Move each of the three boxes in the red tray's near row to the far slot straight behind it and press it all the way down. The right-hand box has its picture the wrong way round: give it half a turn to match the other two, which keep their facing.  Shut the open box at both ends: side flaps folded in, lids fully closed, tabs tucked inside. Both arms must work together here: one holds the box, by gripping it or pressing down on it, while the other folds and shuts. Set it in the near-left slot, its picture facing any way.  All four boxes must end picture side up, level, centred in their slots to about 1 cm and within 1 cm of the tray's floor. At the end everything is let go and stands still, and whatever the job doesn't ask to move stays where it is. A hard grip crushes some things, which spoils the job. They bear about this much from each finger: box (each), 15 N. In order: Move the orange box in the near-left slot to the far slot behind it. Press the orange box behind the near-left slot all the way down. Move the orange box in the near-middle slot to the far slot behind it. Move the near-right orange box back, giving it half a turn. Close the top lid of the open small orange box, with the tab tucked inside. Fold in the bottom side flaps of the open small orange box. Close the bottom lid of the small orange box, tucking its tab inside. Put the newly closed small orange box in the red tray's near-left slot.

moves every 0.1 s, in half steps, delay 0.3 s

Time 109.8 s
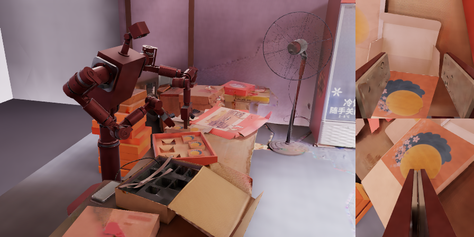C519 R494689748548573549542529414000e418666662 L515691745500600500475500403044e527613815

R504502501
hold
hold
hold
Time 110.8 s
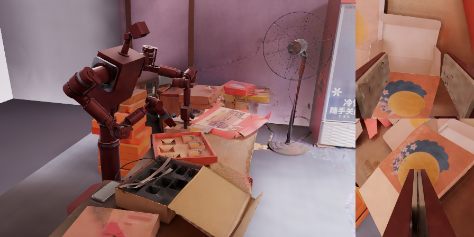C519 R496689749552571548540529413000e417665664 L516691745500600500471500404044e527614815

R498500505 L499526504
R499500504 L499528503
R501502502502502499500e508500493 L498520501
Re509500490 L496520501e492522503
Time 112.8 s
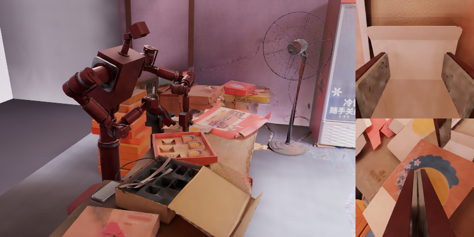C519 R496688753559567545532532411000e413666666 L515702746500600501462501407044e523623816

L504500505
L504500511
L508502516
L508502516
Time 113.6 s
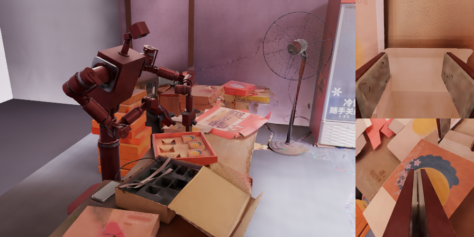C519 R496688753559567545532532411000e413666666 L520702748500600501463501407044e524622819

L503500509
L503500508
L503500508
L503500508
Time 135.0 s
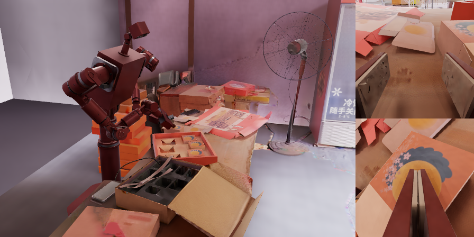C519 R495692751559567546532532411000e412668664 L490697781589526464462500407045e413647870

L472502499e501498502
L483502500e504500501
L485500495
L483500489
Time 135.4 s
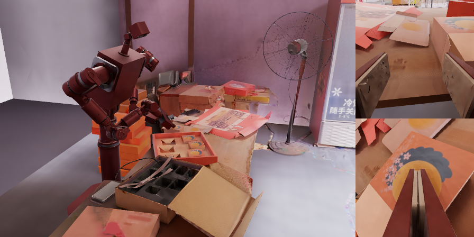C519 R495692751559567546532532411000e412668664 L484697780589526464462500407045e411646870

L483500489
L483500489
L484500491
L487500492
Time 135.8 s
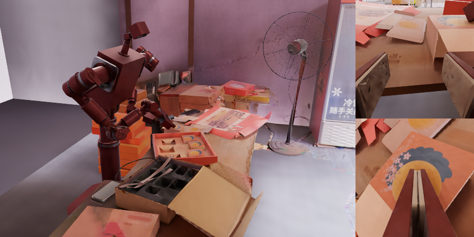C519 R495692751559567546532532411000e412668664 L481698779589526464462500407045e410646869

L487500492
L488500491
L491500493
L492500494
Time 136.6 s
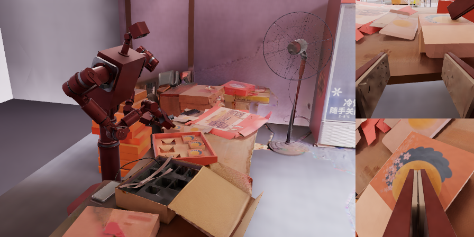C519 R495692751559567546532532411000e412668664 L476698776589526464462500407045e407647866

L495500493
L497500492
L498500494
L499500496
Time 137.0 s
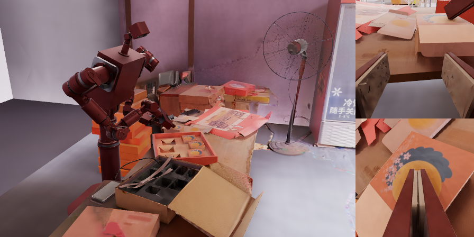C519 R495692751559567546532532411000e412668664 L475698775589526464462500407045e407647865

L497500497
L496500495
L498500494
L499500496
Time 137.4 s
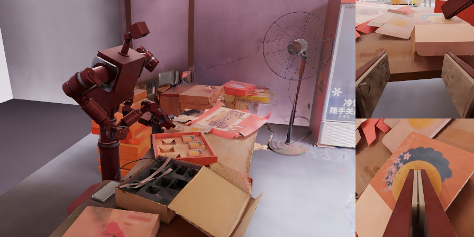C519 R495692751559567546532532411000e412668664 L474698774589527464462500407045e406648864

L499500496
L496500495
L496500495
L499500496
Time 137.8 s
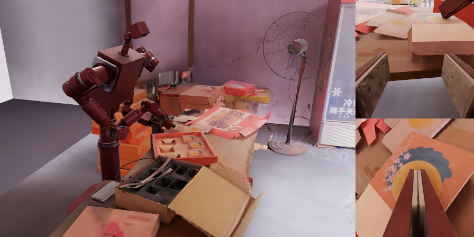C519 R495692751559567546532532411000e412668664 L473698773589527464462500407045e406648864

hold
hold
hold
hold
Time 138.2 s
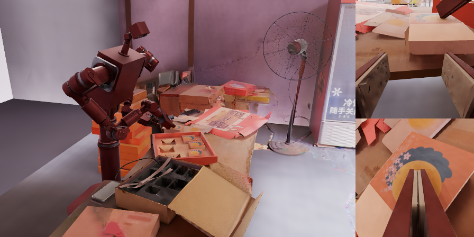C519 R495692751559567546532532411000e412668664 L473698772589527464462500407045e405648863

hold
L502512499
L502524499500498500500
L504528501
L504518501
L514508497
L523504494
L517502494
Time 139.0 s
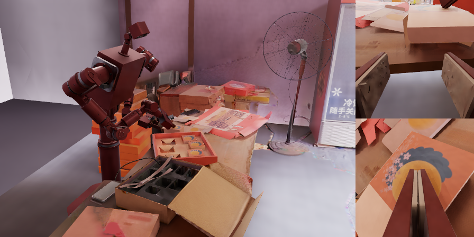C519 R495692751559567546532532411000e412668664 L473702772590526464463501407045e406650861

L517502494
L524502489
L524500489
L522496490
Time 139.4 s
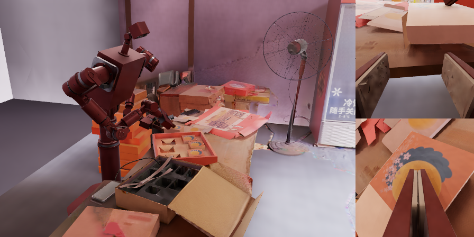C519 R495692751559567546532532411000e412668664 L476703771590526464463500407045e408652860

L522492490
L521492493
L521494493
L524494491
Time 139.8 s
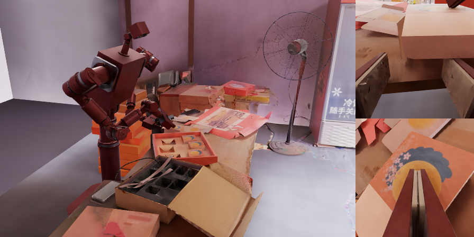C519 R495692751559567546532532411000e412668664 L481703769590526464463500407045e409653859

L515498495e515510495
L502502487e510512488
L496504478
L496504478
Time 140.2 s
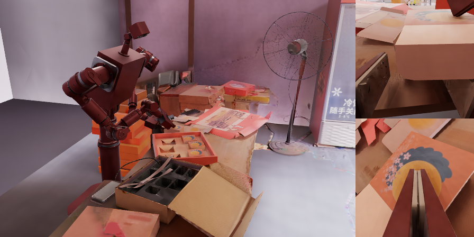C519 R495692751559567546532532411000e412668664 L486701767590526464463500407045e410655858

L494506479
L493506475
L496504482
L503500484
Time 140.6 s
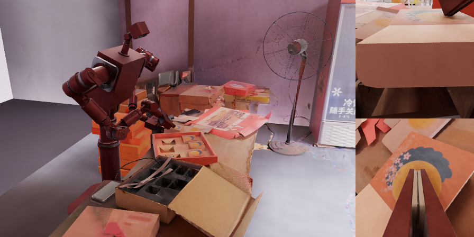C519 R495692751559567546532532411000e412668664 L485702763590526464463500407045e411657855

L508500480
L505500485
L502500495
L491500503
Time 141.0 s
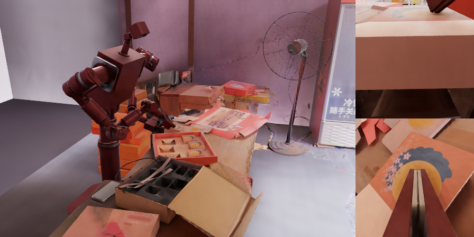C519 R495692751559567546532532411000e412668664 L485703759590526465463500407045e410658852

L478500510
L472500510
L481500507
L482500504
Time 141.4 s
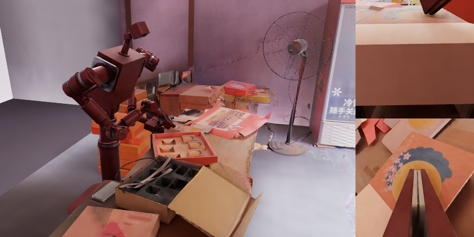C519 R495692751559567546532532411000e412668664 L485703759590526465463500407045e410659850

L476502504
L476502504e501500502
L485500493e503506490
L490500478
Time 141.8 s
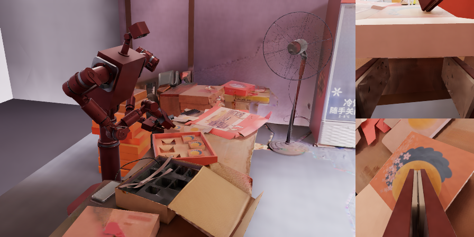C519 R495692751559567546532532411000e412668664 L480703760590526465463500407045e409657851

L490500472
L494500483
L496500482
L496500476
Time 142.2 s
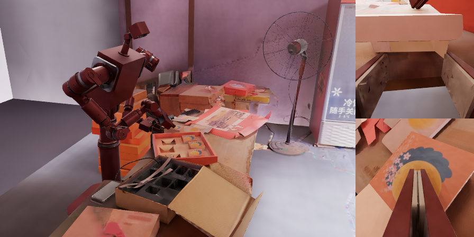C519 R495692751559567546532532411000e412668664 L476703757590526464463500407045e408658850

L496498478
L510500486
L524500489
L528500490
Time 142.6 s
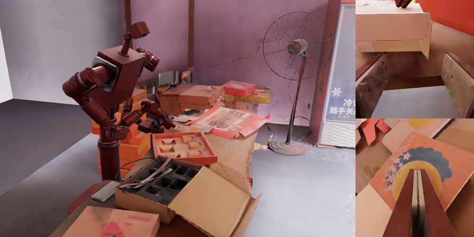C519 R495692751559567546532532411000e412668664 L475703753590527464463500407045e407659846

L515500495
L509500507
L511500517
L513500519
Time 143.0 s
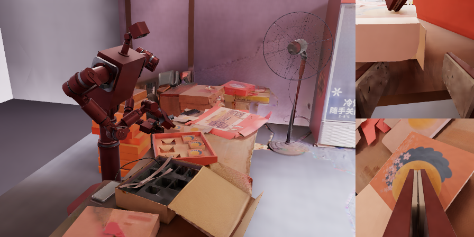C519 R495692751559567546532532411000e412668664 L479703751590526464463500407045e409661844

L508500510
L506500511
L507500512e514502510
L507502514e515502512
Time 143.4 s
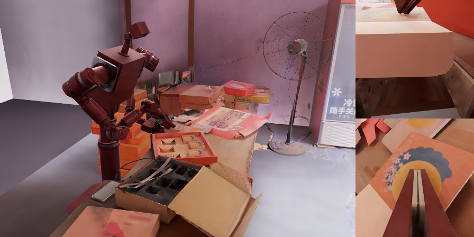C519 R495692751559567546532532411000e412668664 L481703753590526464463501407045e410660846

L507500512
L505500509
L506500506
L508500504
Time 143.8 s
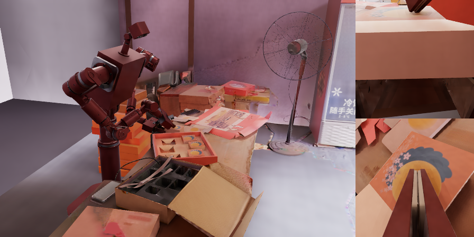C519 R495692751559567546532532411000e412668664 L483703756590526464463501407045e412660849

L510500503
L510500503
L510500503
L507500502
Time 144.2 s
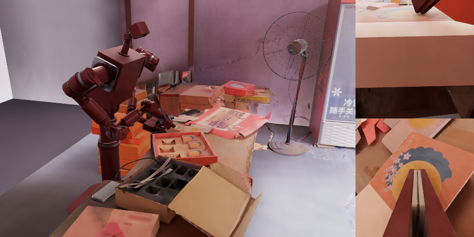C519 R495692751559567546532532411000e412668664 L484703757590526464463501407045e412660850

L505500502
L505502502
L504500501
L504500499
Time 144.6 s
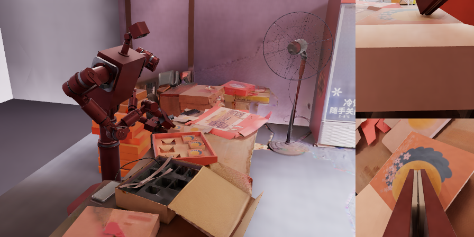C519 R495692751559567546532532411000e412668664 L485703757590526464463500407045e413660850

L504500499
L506500498
L506500498
L504500499
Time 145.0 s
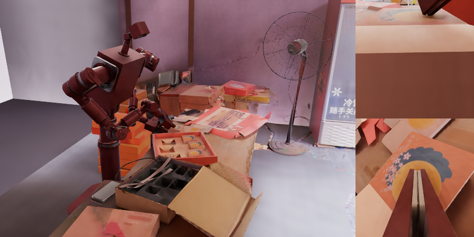C519 R495692751559567546532532411000e412668664 L486703757590526464463500407045e413660851

L504500499
L506500498
L506500498
L504500499
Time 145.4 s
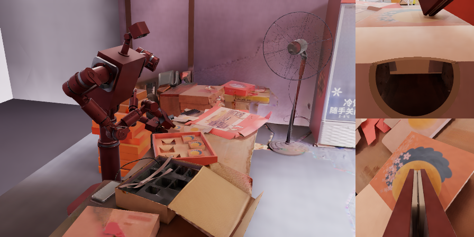C519 R495692751559567546532532411000e412668664 L487703757590526464463500407045e414661850

L504502499
hold
hold
hold
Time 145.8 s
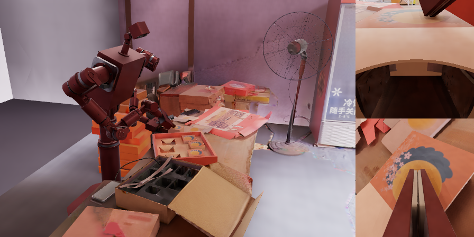C519 R496692751559567545532532411000e412668664 L488703757590526464463500407045e414661850

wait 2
L489500504
L477500508
L474500511
R500502500 L474500511
L472500510
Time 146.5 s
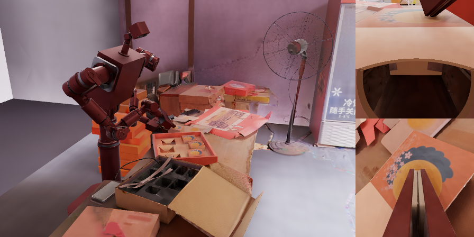C519 R496692751559567545532532411000e412668664 L487703757590526464463500407045e414661850

L474500509
L474500509
L474500511
L472500512
